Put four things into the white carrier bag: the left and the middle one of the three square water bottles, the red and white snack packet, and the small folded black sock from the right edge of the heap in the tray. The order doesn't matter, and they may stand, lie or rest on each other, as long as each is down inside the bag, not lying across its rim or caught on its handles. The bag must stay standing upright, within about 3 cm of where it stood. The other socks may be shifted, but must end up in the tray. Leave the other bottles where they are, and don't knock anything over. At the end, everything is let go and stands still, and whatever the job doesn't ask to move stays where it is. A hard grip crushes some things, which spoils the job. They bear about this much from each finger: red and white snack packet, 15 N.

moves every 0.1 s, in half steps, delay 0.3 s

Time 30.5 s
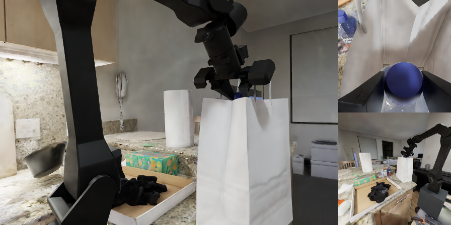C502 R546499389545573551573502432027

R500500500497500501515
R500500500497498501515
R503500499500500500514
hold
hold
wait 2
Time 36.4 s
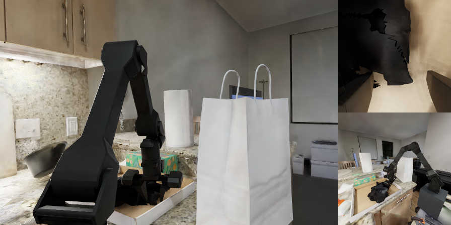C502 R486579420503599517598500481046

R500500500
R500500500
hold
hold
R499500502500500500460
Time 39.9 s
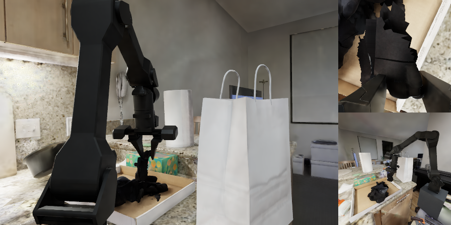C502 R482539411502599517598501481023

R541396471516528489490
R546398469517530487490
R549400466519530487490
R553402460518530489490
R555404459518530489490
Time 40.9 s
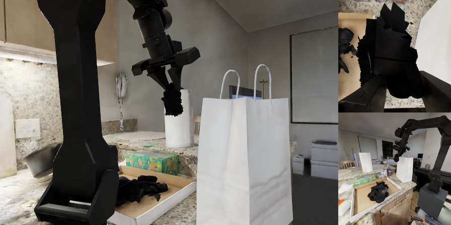C502 R504489397532588534580494440023

R566420446519530487490
R565422443517530487490
R567424442517530487490
R570430439518528489490
R571434437518528489490
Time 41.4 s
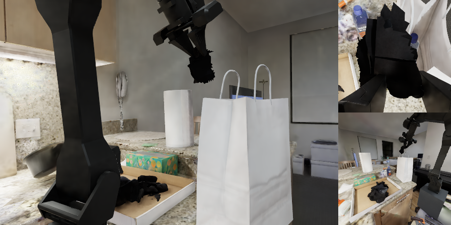C502 R521469385550578536561497421023

R540460462511516493490
R512486489503506497490
hold
hold
R503512505497498501490
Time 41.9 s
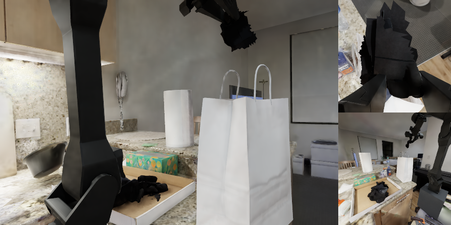C502 R536454372564569534543504410023

R513542519492494506490
R527582534485490514490
R532616542479486518490
R531642542476484522490
R523650533475484524490
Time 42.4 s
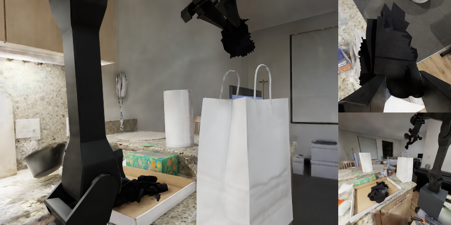C502 R538460375561572532545502411023

R512644523478486522490
R503618511482488517490
R499574504490492511490
R499530502496496505490
R500506500
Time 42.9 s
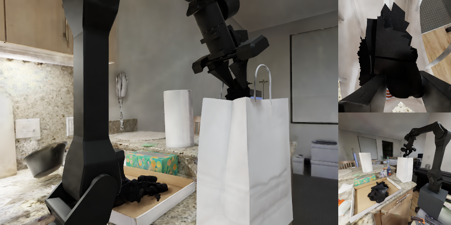C502 R542494382543587523556495417023

hold
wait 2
R500500500500500500522
R500498500500502500522
R500500500500500500521
hold
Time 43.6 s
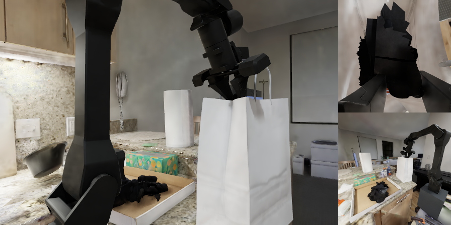C502 R542501382539590522559494419023

hold
hold
hold
hold
R494470498501486498500
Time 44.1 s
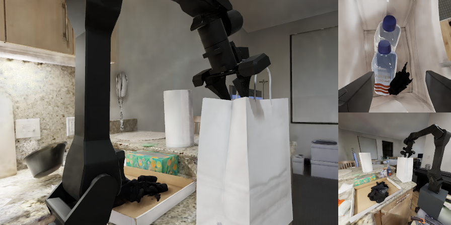C502 R542501382539590522558494419044

R487442496503470499500
R482422496503460497500
R479420499503460497500
R478430503503464497519
R479440506503468499519
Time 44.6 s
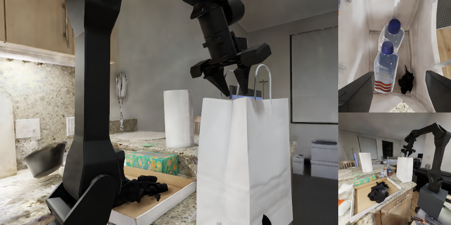C502 R541493382536589528568495427044

R478450510503472499531
R477456512503474499521
R487476506501486498512
R495494503
hold
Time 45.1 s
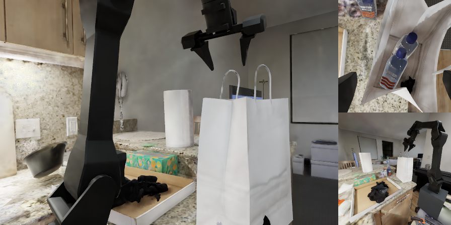C502 R536477383528587540586496449082

hold
hold
hold
R498500506
R491504522502494501500
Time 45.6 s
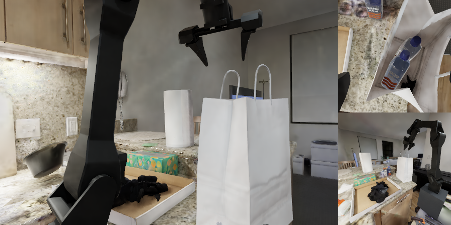C502 R534475384526587541588496453087

R477510543502488501500
R462514563500484500500
R444518581500480500500
R428524592502476501500
R410528601502472501500
R389532607501468503500
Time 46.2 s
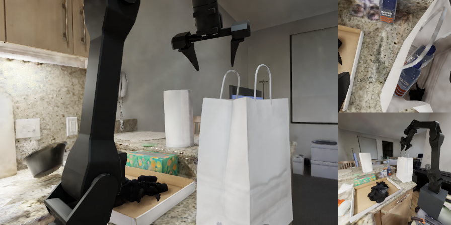C502 R528477394522587544592497461087

R367534606501466503500
R347538600501464503500
R330540588502462501500
R317540571502464501500
R308540553501464503500
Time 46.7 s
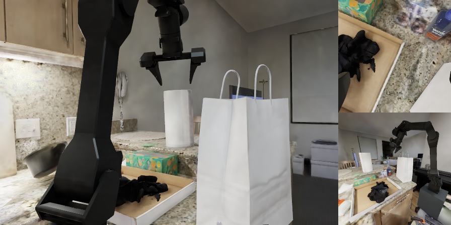C502 R501485419508587549599498487087

R303540535501464503500
R307538517501464503500
R314538496501466503500
R327536481501470503500
R347532473501474503500
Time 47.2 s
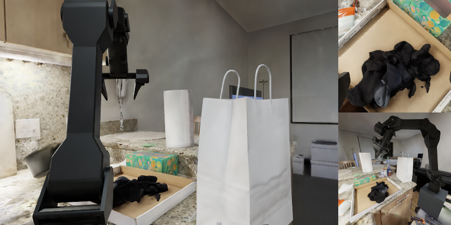C502 R453496433491586550598499520087

R370528468501478503500
R397522468501482503500
R425516473502486501500
R457508484500492500500
R485502493
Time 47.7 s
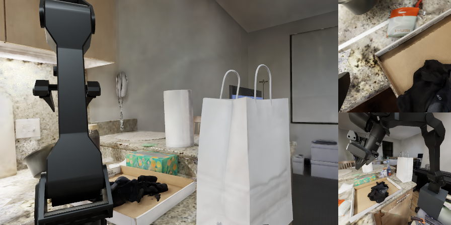C502 R414504426477585547590500543087

hold
hold
hold
hold
R497506510
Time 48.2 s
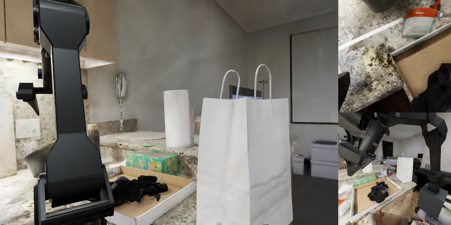C502 R407506423475585546588500547087

R488522536504500501500
R479544571507500504500
R474572599509500505500
R474594618509500505500
R475614629511500506500
R483628629513502506500
R492638620513500506500
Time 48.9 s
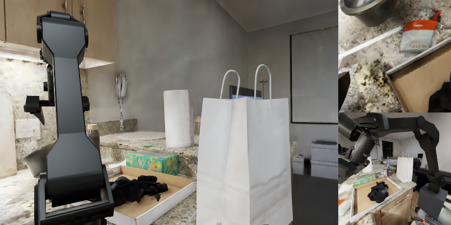C502 R403517439473582550589501546087

R503642606513500506500
R511632588513500506500
R514618568511500504500
R514590547508500502500
R508554526
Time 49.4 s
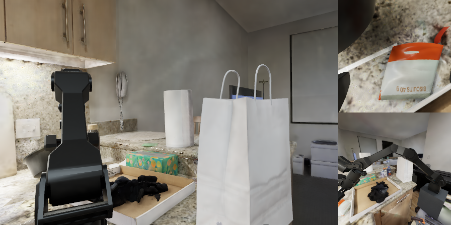C502 R401552467469576558589501546087

R505520510
hold
hold
hold
hold
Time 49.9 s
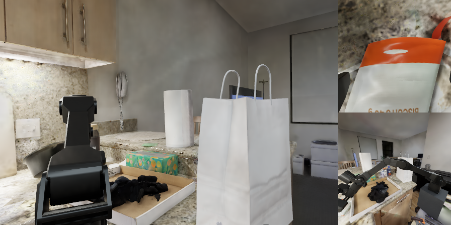C502 R403569475468573561589501545087

hold
R497500503502500501479
R496506505500500500479
R497504503500500500492
R499506504500500500487
R499508504500500500476
R499506504500500500493
R499506502
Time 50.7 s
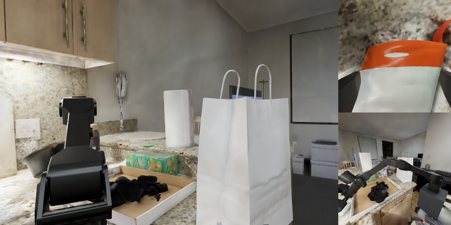C502 R403569475468572561589501546059

R500510500500500500490
R500512500
R500512500
R500512500
R500512500
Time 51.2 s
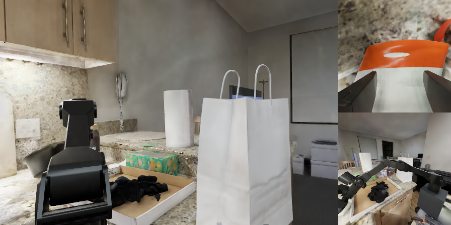C502 R402570476468572561589501546036

R500512500
R500512500
R500512500
R500514500
R500500500
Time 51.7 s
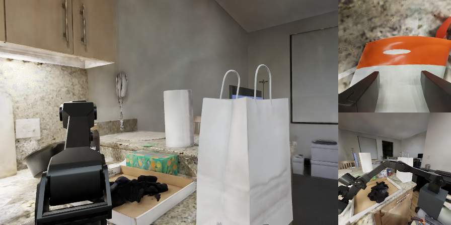C502 R402572476468572562589501546036

R500500500
R501504498
R500506500
R490506492500498500500
R482506484
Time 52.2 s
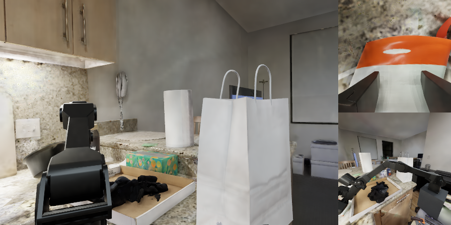C502 R402573477468572562589501546036

R478508482498496499500
R477508480498494499500
R477508480498494499500
R480510483
R478510482498496499500
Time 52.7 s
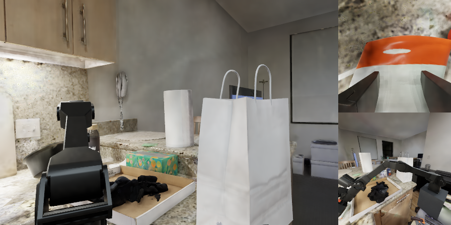C502 R399573474466571561588501548036

R479508481500494500500
R480508479498494499500
R480510479498494499500
R478510476498494499500
R482508479
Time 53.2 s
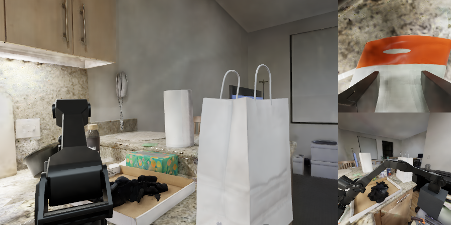C502 R394573471464571560586501551036

R482510479499496497500
R480510477498494499500
R482510477498494499500
R484510478498494499500
R483510475498494499500
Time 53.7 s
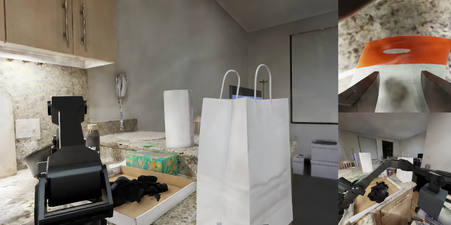C502 R389573466461571559584500555036

R482510477
R483510475498494499500
R482510473499494497500
R485510476499494497500
R483510474496494499500
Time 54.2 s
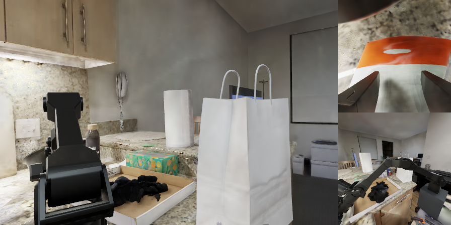C502 R385573462459571557581501558036

R483508474498494499500
R485510474498494499500
R487510475498494499500
R486508472498494499500
R487510475
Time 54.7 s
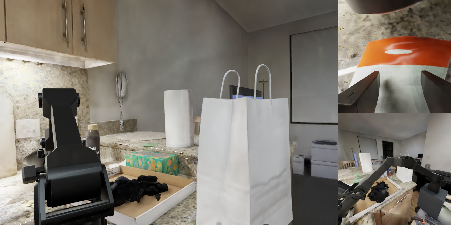C502 R381573456456571555579500562036

R487508475498494499500
R488508473498492499500
R490508473498494499500
R492508474499494497500
R491510470499492497500
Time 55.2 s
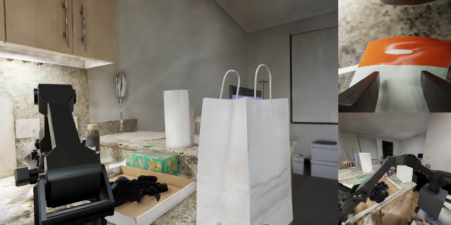C502 R378573451453571553575501566036

R492510474498494499500
R494510473498494499500
R495508471498492499500
R496510473498494499500
R496510473498494499500
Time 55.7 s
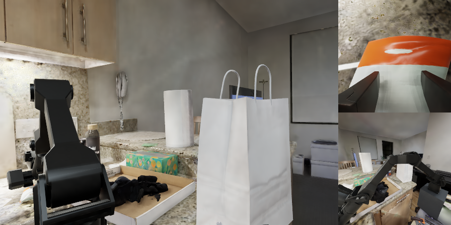C502 R375573445451571550572500570036

R497508470499492497500
R499508472499492497500
R500510473498492499500
R503508472498492499500
R502510473498494499500
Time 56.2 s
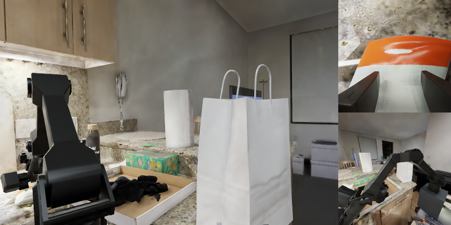C502 R374573439448571547567500574036

R505510472499494497500
R507510471499492497500
R506510475496492499500
R509510473496494499500
R511508472498492499500
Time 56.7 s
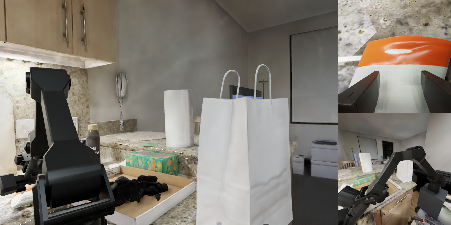C502 R375573433445571544563500578036

R510508476499494497500
R513510475
R515508473498498499500
R518510472
R519510473
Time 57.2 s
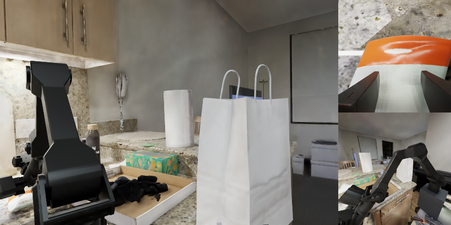C502 R377573428442571540558501582036

R519508473
R521508473
R517510480
R516508482
R521508480
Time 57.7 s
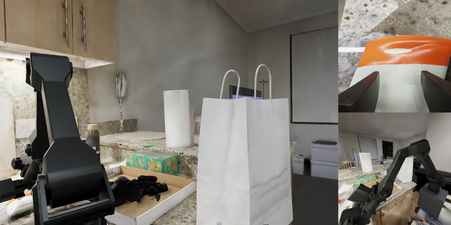C502 R380573422442571540557501582036

R523508476
R516510482
R516508482
R519508481
R523510480
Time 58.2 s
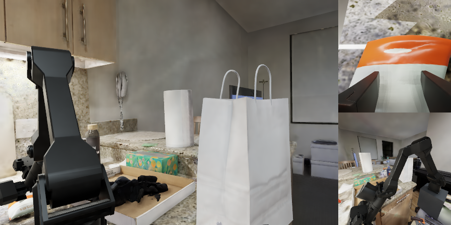C502 R385573418442571540558501582036

R519508481
R518508483
R516508484
R515508486
R515510486
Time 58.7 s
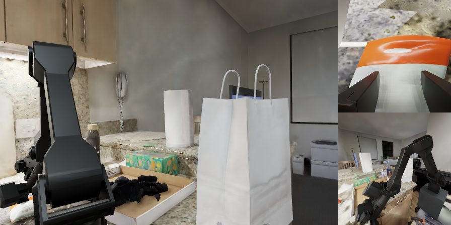C502 R388573414441571540557501582036

R514508488
R513508487
R509508490
R509508490
R511508491
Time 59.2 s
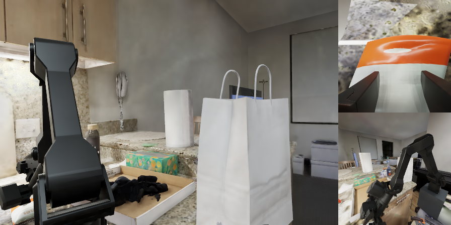C502 R391573412441570540557501582036

R511508491
R510508489
R510508489
R509508490
R511508491
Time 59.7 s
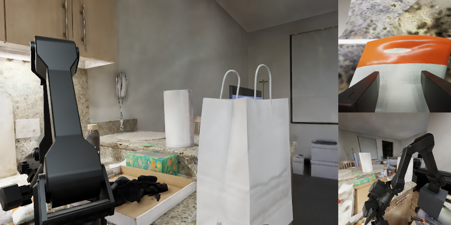C502 R393573411441570540557501582036

R512508489
R510508489
R509508490
R507508492
R506508494
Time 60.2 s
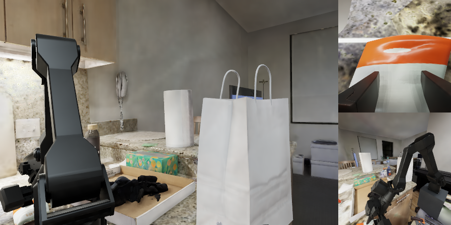C502 R395573409441570540557501582036

R504506495
R504508495
R504508495
R500500500500500500500
hold
hold
hold
R503504499
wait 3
R506484494503498497505
R511464487509496492505
R519462479515494486512
R525464475522492484509
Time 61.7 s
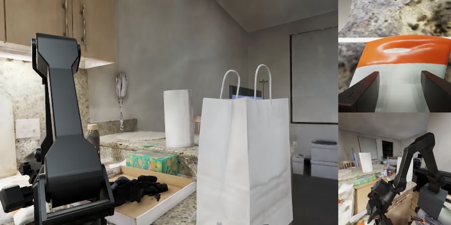C502 R396573408441570540557501582037

R528468471525490483515
R529466469525490483509
R528466471523490482515
R528466471525490483508
R518480483516494489505
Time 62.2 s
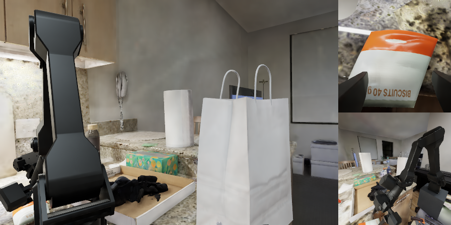C502 R402565402447571546550482585059

R504492495506498496500
R499494504
R499494504
R497496501
R497496501
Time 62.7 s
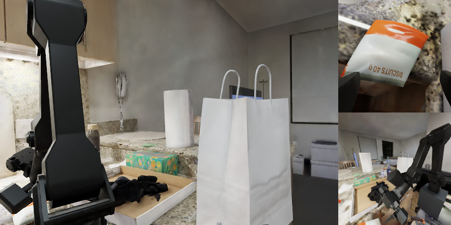C502 R406561397452570552542466584069

R497496501
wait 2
R499500502
R499506504505494497500
R496512505513488494500
R496522505518482489500
R496528505521476486500
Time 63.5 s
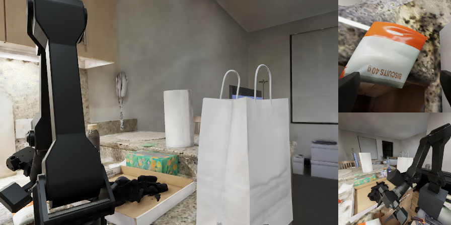C502 R406560398451570552542466584069

R496532505526474483500
R497534503532470481500
R497534501534468480500
R500534500537468478500
R503534497537470478500
